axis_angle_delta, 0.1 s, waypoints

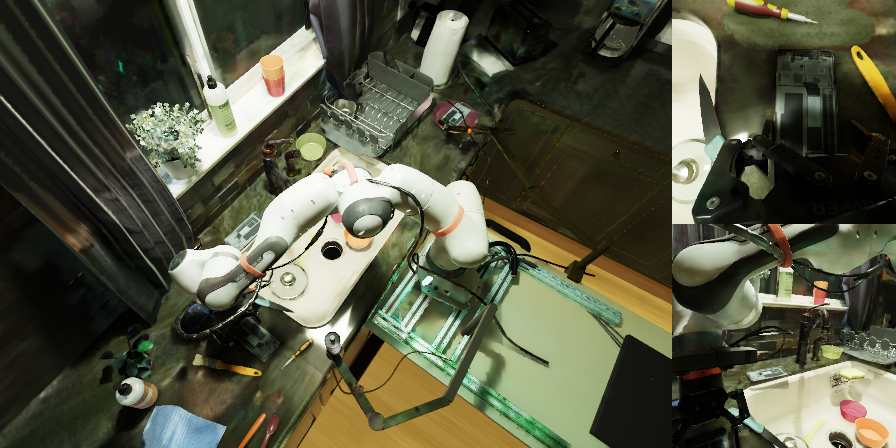R 561 -343 8, -1 51 -86, 100 2 0, 88. Camera 652 64 1182, -41 -32 -85, -62 79 0

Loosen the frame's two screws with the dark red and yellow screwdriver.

position: -0.2 1.1 3.0; rotation: 0.02 -0.20 -0.98 7.1; gripper: 8.8
